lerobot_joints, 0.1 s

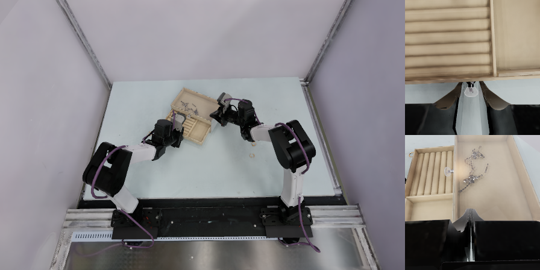R joints 23 113 58 42 -35 -9, 439 -17 121, 51 84 -19, 86 -51 4, 0. L joints -23 95 39 19 4 4, 366 137 49, 71 -39 -59, -49 -87 -1, 18. Camera -177 4 972, 51 2 -86, -1 -100 -3
{"right_j1.pos": 22.7, "right_j2.pos": 112.8, "right_j3.pos": 58.4, "right_j4.pos": 41.7, "right_j5.pos": -35.1, "right_j6.pos": -9.4, "right_grip.pos": 0, "left_j1.pos": -23.3, "left_j2.pos": 94.6, "left_j3.pos": 38.7, "left_j4.pos": 19.2, "left_j5.pos": 4.5, "left_j6.pos": 4.2, "left_grip.pos": 21}

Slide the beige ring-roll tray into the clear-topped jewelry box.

{"right_j1.pos": 22.8, "right_j2.pos": 113.7, "right_j3.pos": 58.3, "right_j4.pos": 39.9, "right_j5.pos": -36.0, "right_j6.pos": -9.6, "right_grip.pos": 0, "left_j1.pos": -24.1, "left_j2.pos": 99.5, "left_j3.pos": 48.3, "left_j4.pos": 11.4, "left_j5.pos": 3.5, "left_j6.pos": 4.0, "left_grip.pos": 0}
